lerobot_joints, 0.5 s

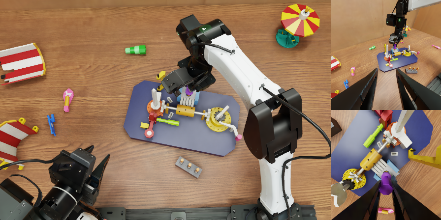R joints 26 126 113 -77 -8 -96, 376 -45 109, -7 11 -99, 85 52 0, 21. L joints 53 28 53 -97 65 72, 140 181 280, 80 -45 -41, -50 -87 -2, 39. Camera 30 36 886, 33 -1 -94, -2 -100 0
{"right_j1.pos": 25.5, "right_j2.pos": 126.3, "right_j3.pos": 112.8, "right_j4.pos": -77.3, "right_j5.pos": -7.5, "right_j6.pos": -95.8, "right_grip.pos": 23, "left_j1.pos": 52.6, "left_j2.pos": 28.0, "left_j3.pos": 52.7, "left_j4.pos": -96.8, "left_j5.pos": 64.9, "left_j6.pos": 72.1, "left_grip.pos": 43}

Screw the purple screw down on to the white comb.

{"right_j1.pos": 25.5, "right_j2.pos": 126.2, "right_j3.pos": 110.0, "right_j4.pos": -74.4, "right_j5.pos": -7.6, "right_j6.pos": -95.8, "right_grip.pos": 0, "left_j1.pos": 52.6, "left_j2.pos": 28.0, "left_j3.pos": 52.7, "left_j4.pos": -96.8, "left_j5.pos": 64.9, "left_j6.pos": 72.1, "left_grip.pos": 44}
